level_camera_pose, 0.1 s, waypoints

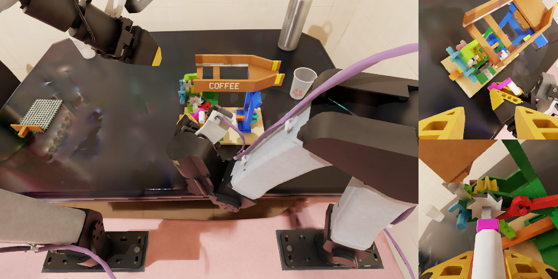R -37 424 350, -14 16 98, 79 61 1, 19. L -115 268 378, 61 73 30, 71 -34 -62, 36. Camera 547, 0 82 57, 100 0 0
R491606338486516598579561501019 L471567345561573530571466438036

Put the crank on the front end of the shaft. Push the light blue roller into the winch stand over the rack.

R492604338489512599576564501000 L471568345561573530572465440037
